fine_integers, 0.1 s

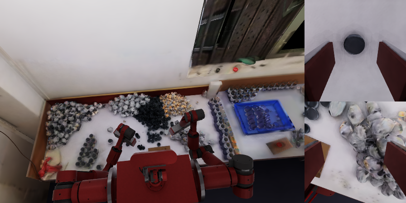R 371 -206 170, 13 5 -99, 42 -91 1, 64. L 365 176 49, 0 0 -100, -58 -81 0, 43. Camera -105 7 1372, 52 -4 -85, -10 -99 -2
37054,-20573,16954,-30397,-6634,-2195,6361,36490,17616,4862,29888,-9595,85,4265

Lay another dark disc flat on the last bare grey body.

37063,-20576,16957,-30399,-6621,-2203,6368,36492,17611,4875,29884,-9589,99,4181
